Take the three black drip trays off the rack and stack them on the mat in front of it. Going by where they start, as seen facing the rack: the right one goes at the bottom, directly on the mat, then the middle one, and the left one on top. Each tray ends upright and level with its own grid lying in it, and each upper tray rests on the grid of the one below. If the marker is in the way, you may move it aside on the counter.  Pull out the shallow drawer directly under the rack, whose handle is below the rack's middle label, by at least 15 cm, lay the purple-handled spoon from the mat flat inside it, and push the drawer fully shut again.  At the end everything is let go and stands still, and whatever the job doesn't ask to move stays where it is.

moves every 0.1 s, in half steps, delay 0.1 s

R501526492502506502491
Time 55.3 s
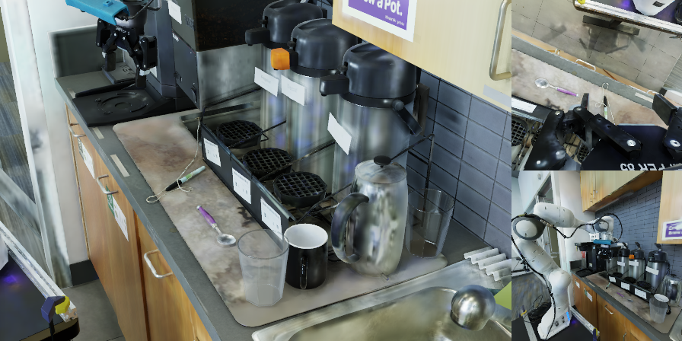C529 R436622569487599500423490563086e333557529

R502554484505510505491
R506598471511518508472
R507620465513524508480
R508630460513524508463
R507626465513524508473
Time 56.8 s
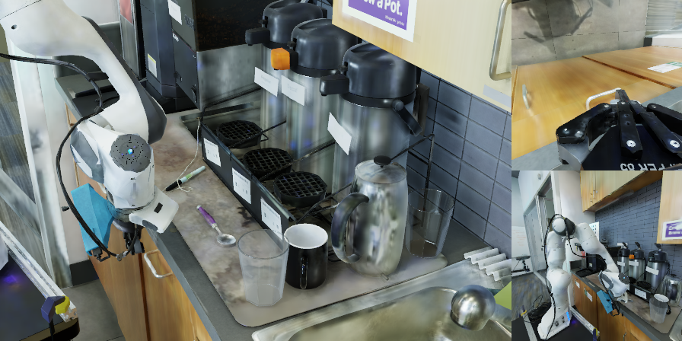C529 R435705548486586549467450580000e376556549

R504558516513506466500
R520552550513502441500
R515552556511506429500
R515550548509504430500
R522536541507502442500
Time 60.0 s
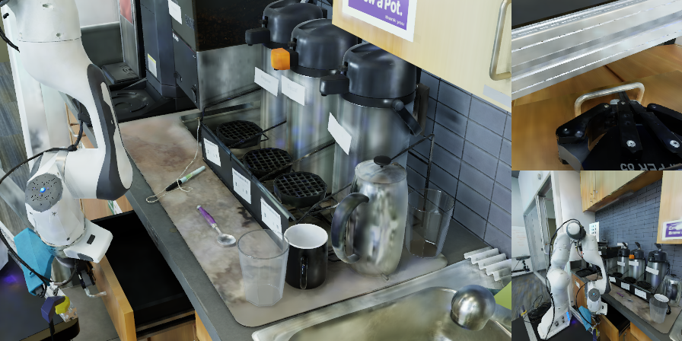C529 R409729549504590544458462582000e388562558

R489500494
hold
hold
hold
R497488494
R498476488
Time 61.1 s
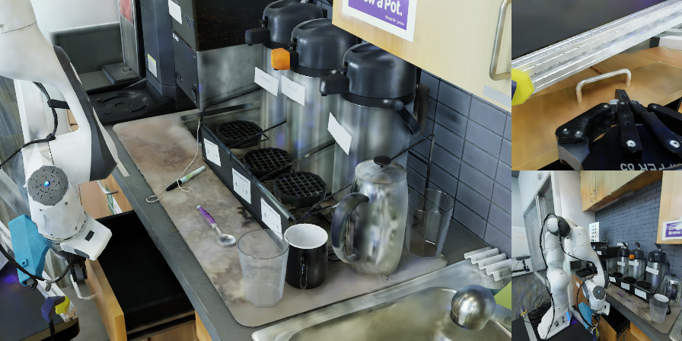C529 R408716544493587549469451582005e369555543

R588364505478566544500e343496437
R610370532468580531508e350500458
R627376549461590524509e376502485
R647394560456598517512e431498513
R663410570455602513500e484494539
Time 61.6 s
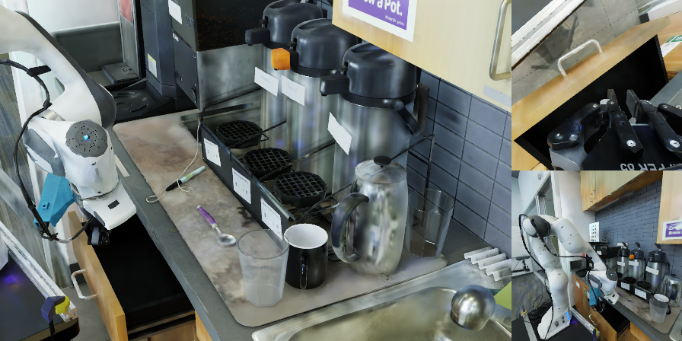C529 R424697548492589544512457589022e350553535

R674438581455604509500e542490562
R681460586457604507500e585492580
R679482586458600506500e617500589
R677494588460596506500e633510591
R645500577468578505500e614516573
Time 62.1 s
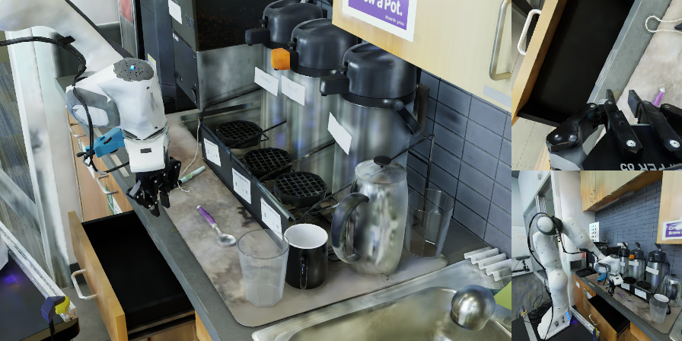C529 R453688559505598519565482574026e356553544

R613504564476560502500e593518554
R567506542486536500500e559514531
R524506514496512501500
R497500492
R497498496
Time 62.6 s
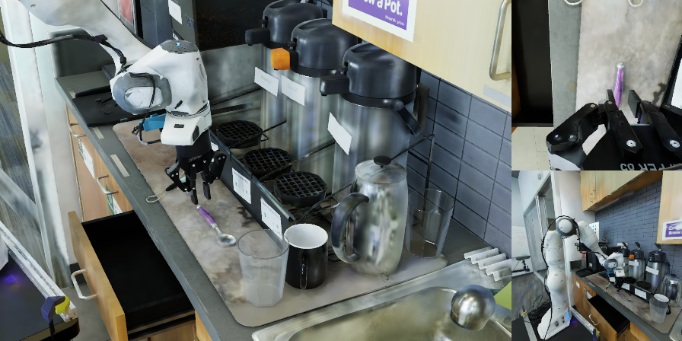C529 R471689568508600504585491551026e371555553

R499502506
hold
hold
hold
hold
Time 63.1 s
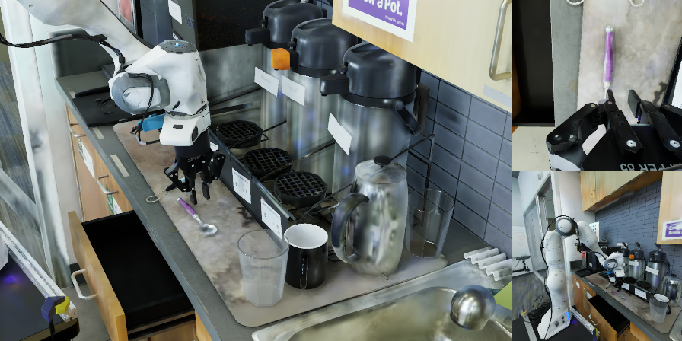C529 R470689568508600505585491551026e371555553

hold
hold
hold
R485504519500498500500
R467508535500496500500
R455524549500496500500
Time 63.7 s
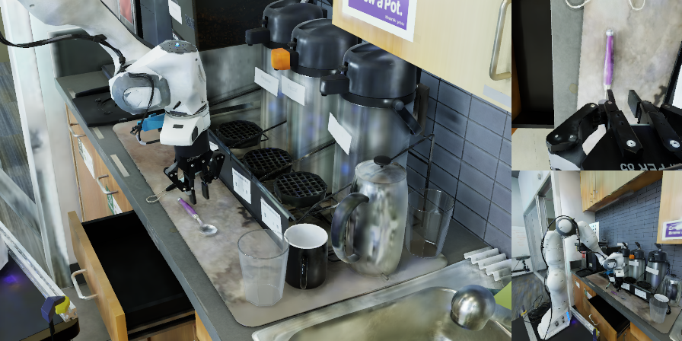C529 R469689571507600505585492552026e371555553

R456536545500496498500
R477542524
R495538505
R505526495
R502518498
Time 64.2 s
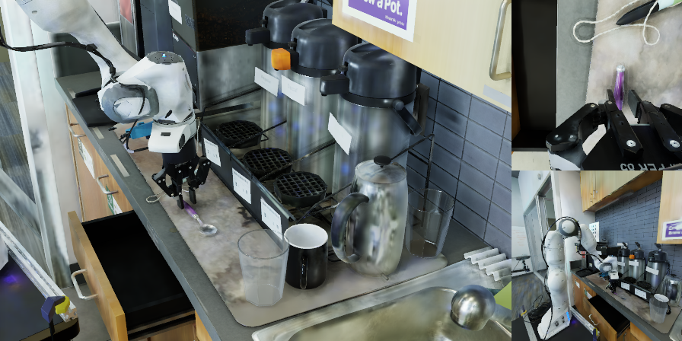C529 R462698578507600505584492554026e372555556

R500508502500500500495
R500506500500500500495
R502504500500500500474
R502504500500500500478
R502500500500500498480
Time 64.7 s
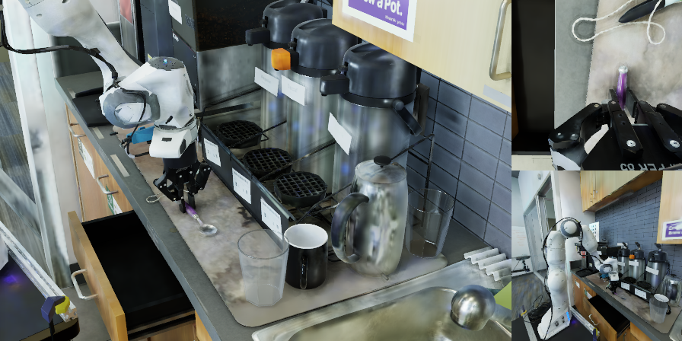C529 R462700578507600505584492554016e374556556

R498500500500500498487
R498478498500500498487
R493456497500500500487
R491446495
R491452493
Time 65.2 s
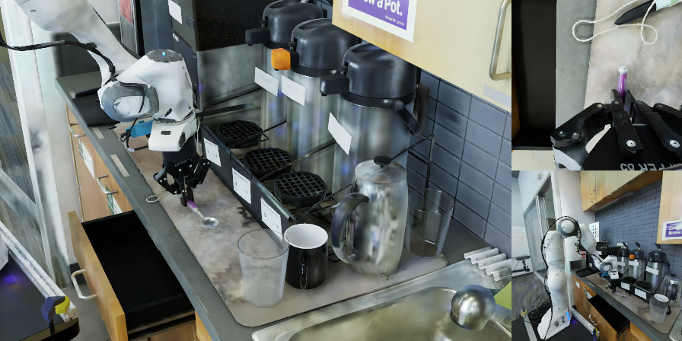C529 R462695578507600505584491554013e371555555

R495480495
R497494496
hold
hold
hold
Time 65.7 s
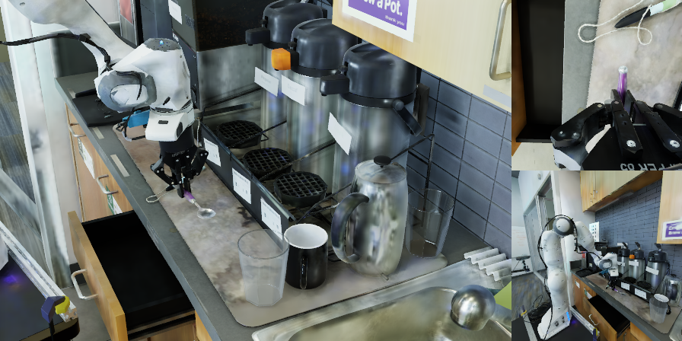C529 R461690577507600505584492554013e365553553

R479498483
R457498470498502502490
R423494445496504503490
R405492432497504505490
R399508420497506507490
R407524421495506507490
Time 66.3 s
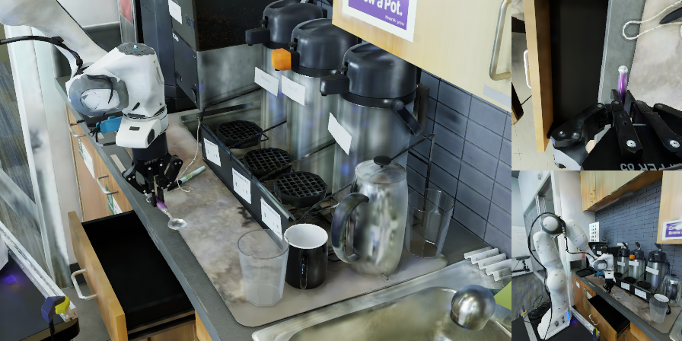C529 R444690565504600503586496551013e354552549

R425548420493506509490
R435560421493508509490
R459574442493494509490
R476582463495478507490
R494584489497468505490
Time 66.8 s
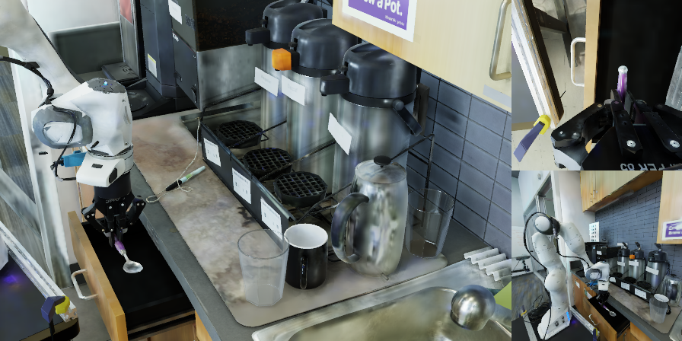C529 R427705547495600497585506552013e353552547

R501578494498462502490
R513550504510452497490
R519526507519444491490
R524510511524436488490
R522514515526428488490e531512507
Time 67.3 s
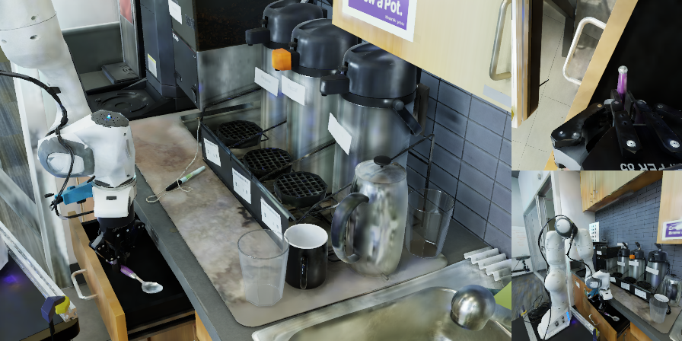C529 R428718547497600500561502580013e374556549

R527518516528420486490e542514500
R531516518532412485490e543516491
R529528520532416485490e556522481
R527540520532420485490e569530473
R521554517526442488490e579538472
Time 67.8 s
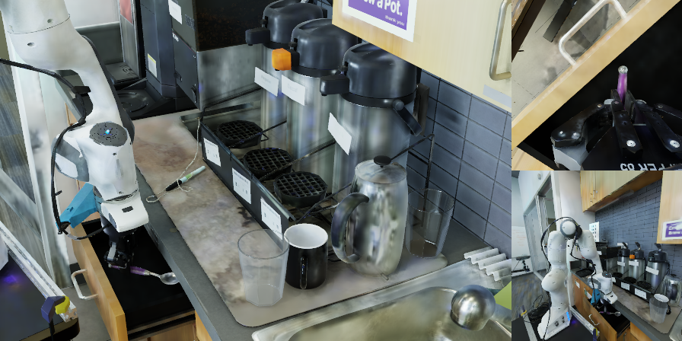C529 R432721548499599514521486597013e381558549

R514560512519464491490e583544471
R509548507509482495490e562534480
R504526501
R503500506500500498514
R499496504500502498513
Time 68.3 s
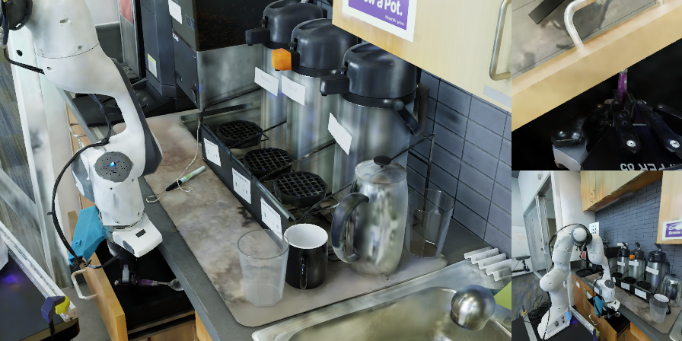C529 R434731550499597524500476597013e394565545

R500498500500500500513
R500498500500500500506
hold
hold
hold
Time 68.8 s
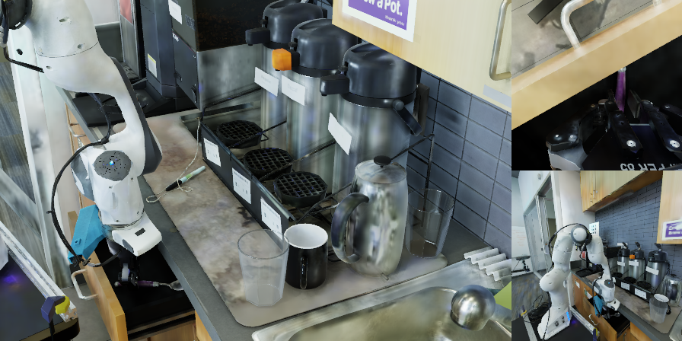C529 R434731550500597524500476597026e392564545

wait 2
R497478496502498500500
R497458490502496498500
R485418480509486495493
R474400476515476492493
R464392463519472491488
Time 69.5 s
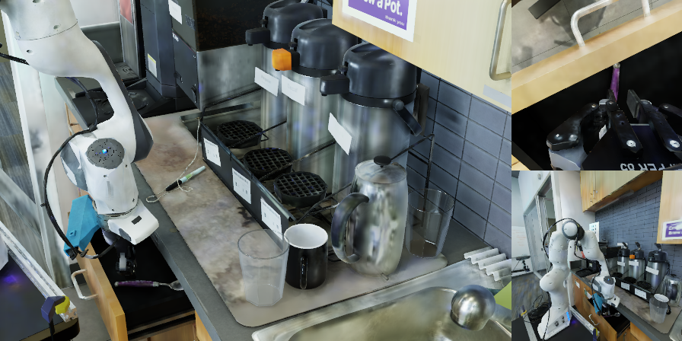C529 R432719548501596528491472596021e380559546

R459400458519472491493
R441442442517478493487
R426476426515482494492
R424520437511482492489
R441536458507482491495
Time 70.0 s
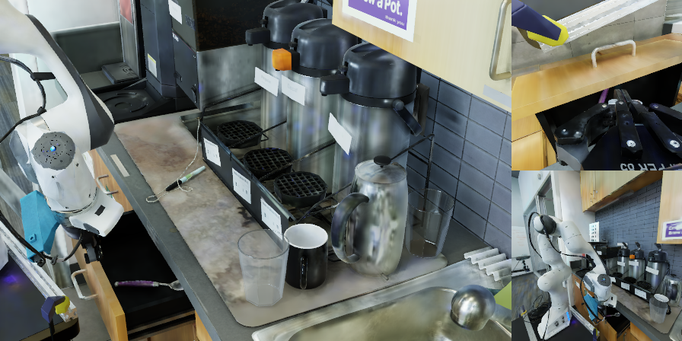C529 R418703534502590543469460586003e356552547

R470564501502488490500
R491578522500492488500
R518562536498494490500
R535536531499498494500
R558518538501500494500
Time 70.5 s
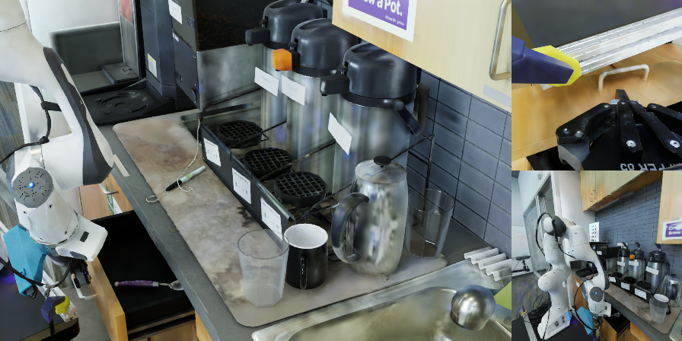C529 R413717537505589545457461581000e370555541

R566520551503500493500
R576526563
R576524563503502495500
R576524559508502485500
R576524557512500474500
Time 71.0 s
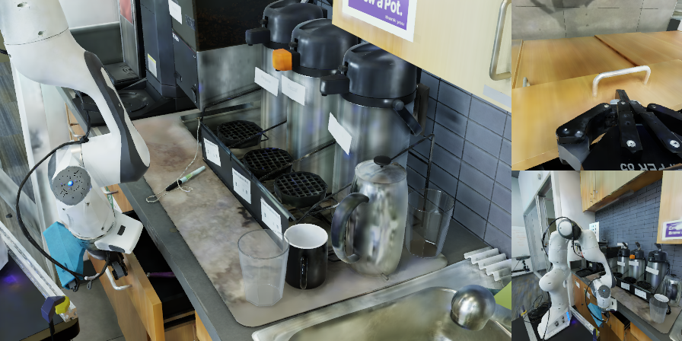C529 R430722551510587548455461580000e383560542

R574516545518502461500
R570508536523502454500e548530483
R554502520519502463500e534524485
R538504512511500476500
R524504514504500489500
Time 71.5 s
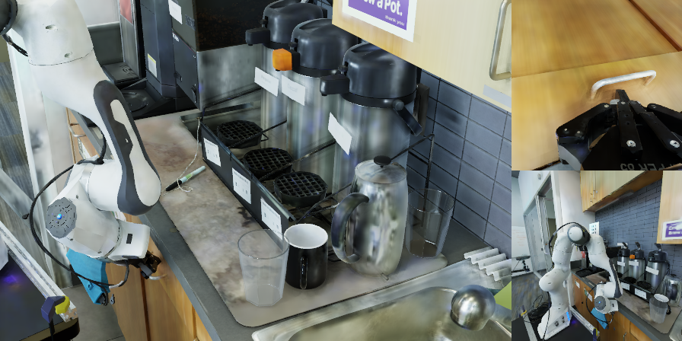C529 R446724560536571560443466575000e394566539

R524500512507502491500
R513502504
R506502501
R506502501
R506502501
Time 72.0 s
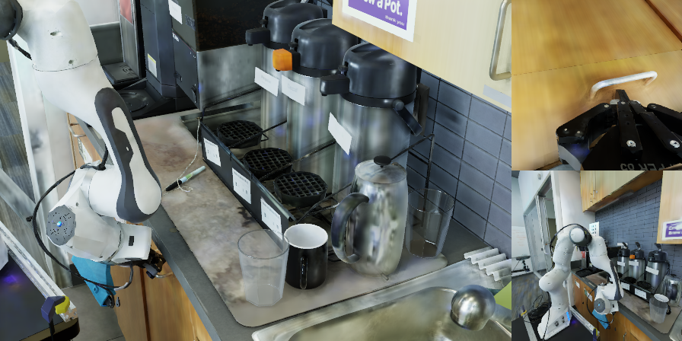C529 R448725562540568562442466574000e394567538

R506502501
R506502501
R506500501
R506500501
R506500501
R506500501
R506500501
R506500501
R506500501
R497490490
R489482479
R467462458497498519500
R447452445492498538500
R453442446486496557500
R457446454484496569500
R474430460478492570514e434472520
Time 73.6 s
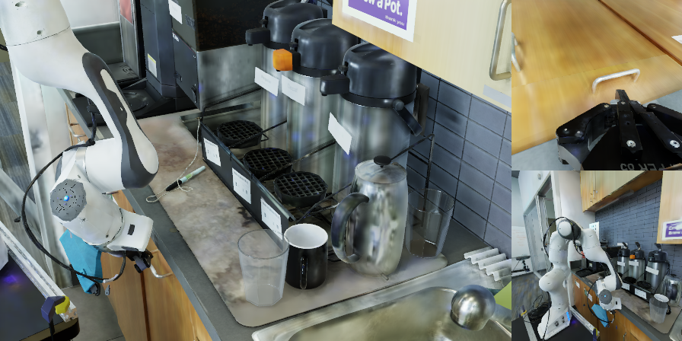C529 R440714552517580558453455576000e380559542

R495394456470492569500e428472521
R526360472462490554510e411470528
R546346483456490541500e419474529
R571350487455492525504e445484523
R586366493463494512505e474494516
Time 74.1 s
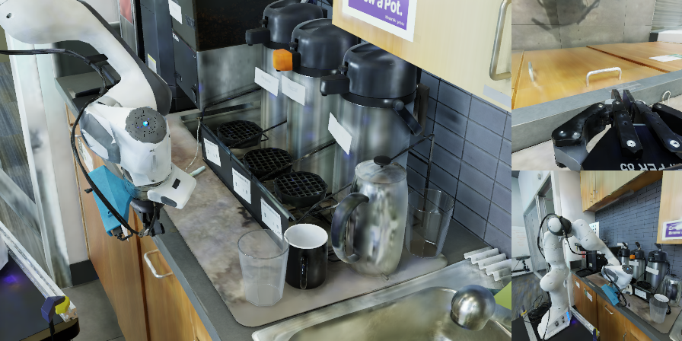C529 R448690549487591540461458582012e370555546

R598412491475500498506
R607452484482504489500
R623466481485506480500
R627466487486508476500
R627476481486510474500
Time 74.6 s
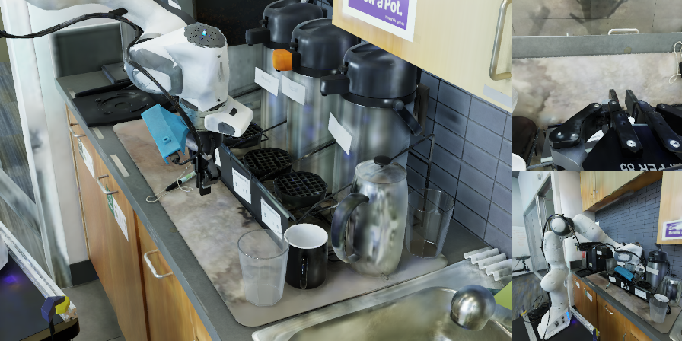C529 R481668547500598521460481590019e373556548

R628478480486510474500
R629476484488508474500
R629478484488508476500
R613492495492506485500
R602504509495504493500
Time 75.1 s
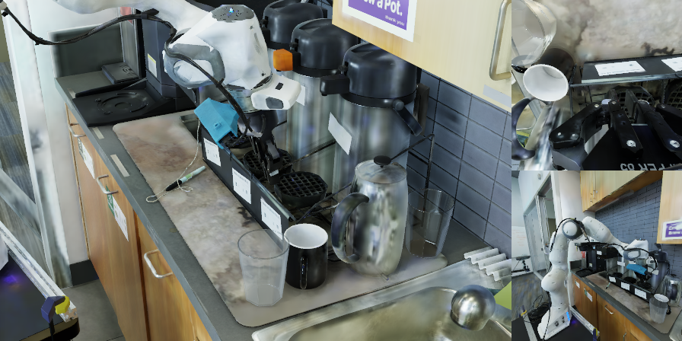C529 R512662544522597511464498593019e385560547

R572508509
R543506504
R512502496e512508510
R501500494e503502510
R497502494
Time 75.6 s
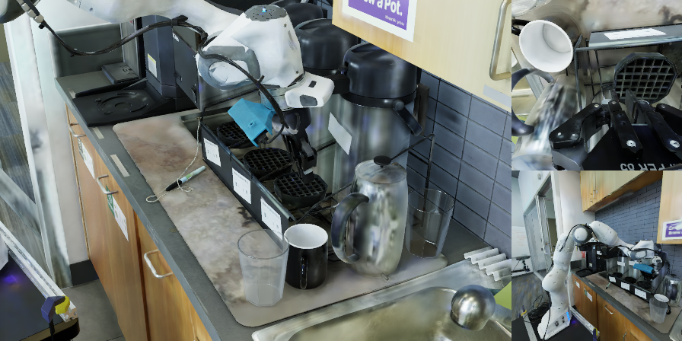C529 R526663547524596510465499594018e396566548

R497502490
R497502492
R497502494
R497502496
R497502496
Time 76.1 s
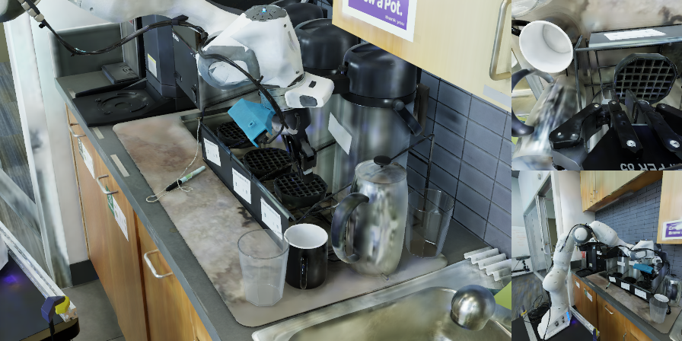C529 R526663547524597509465500594018e396567549

hold
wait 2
R506512501
R512524502
R523542503
R529548506
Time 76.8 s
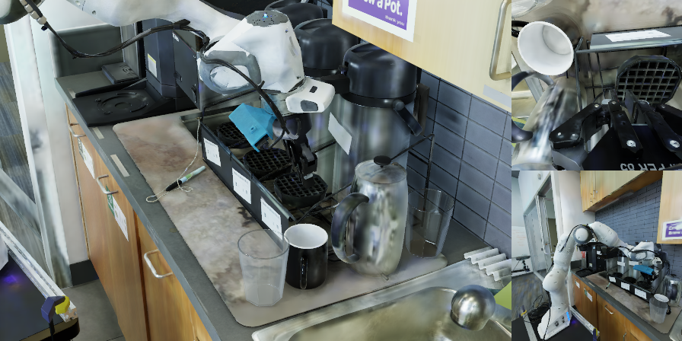C529 R527666546524597509465500594018e397568549

R521538505
R509524503
R500506502
R498506502
R498504502500500500481
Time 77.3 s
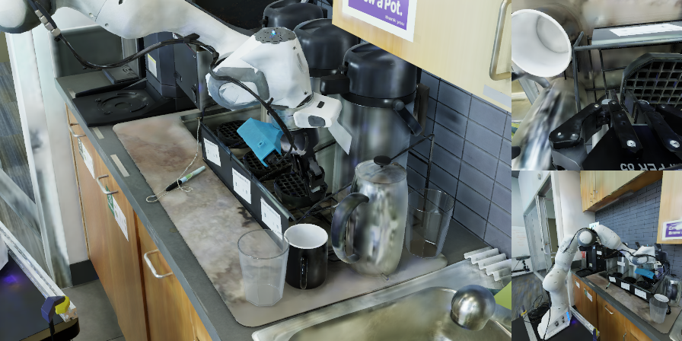C529 R530673547524597509465500594018e402571549

R498506502500500500481
R498504500500500500483
R499504496500500500492
R499478496
R500454498
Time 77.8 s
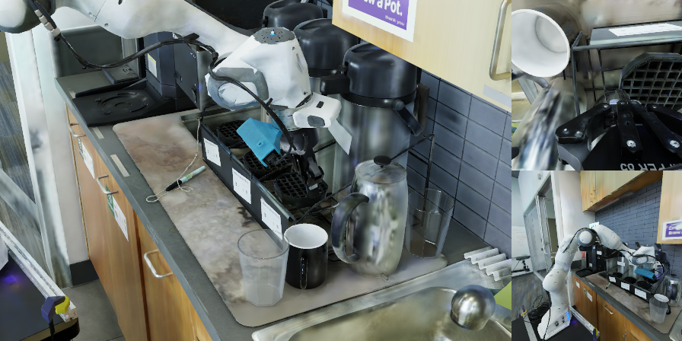C529 R530673547524597509465500594001e401571549

R500436500
R498436502
R500468500
R502488502
R502494502
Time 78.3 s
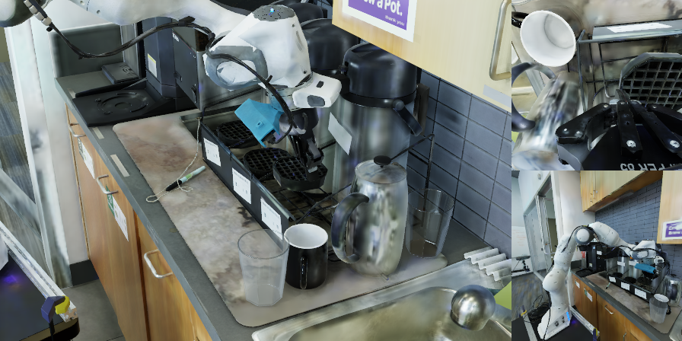C529 R529663547524597509465500594001e399568549

R504492501
R504490501
R504490501
R502492502
R498496502
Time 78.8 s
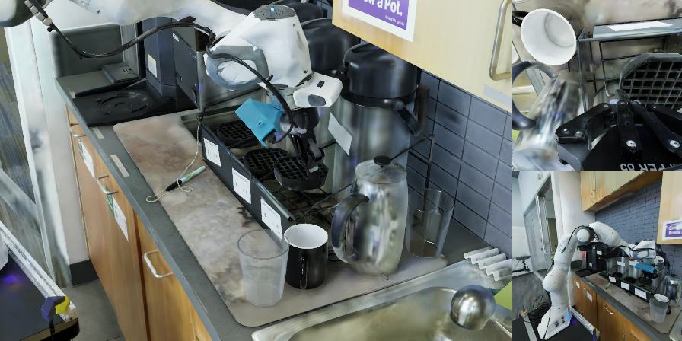C529 R529663547524597509465500594001e399568549

hold
hold
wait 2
R477498493
R453498487
R413496487500496500498
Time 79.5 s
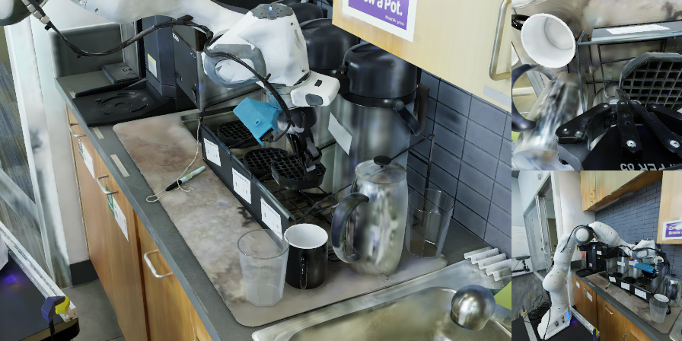C529 R526662546524597509465500594001e395567549

R390496495500492500498
R378498521502490498498
R380498539502490498498
R384502548502488498498
R386500546500488498498
